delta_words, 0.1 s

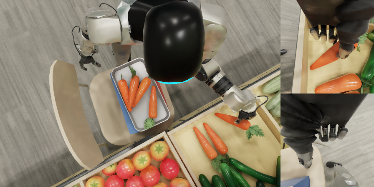R -233 1014 256, 57 78 -24, 82 -57 9, 72, tips -17 -65 142, -16 -158 135, 5 -90 98, 16 -93 90, 31 -98 80. L 389 856 -14, -36 68 -64, 78 59 19, 35, tips -14 87 136, -17 135 134, -3 95 93, 11 100 86, 25 101 78. Camera 1159, 0 99 11, 100 0 0

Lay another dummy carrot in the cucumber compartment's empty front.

R right 0 L left 3 down 8 near 11 tipleft 1 close 13t500499500i500500500m500500500
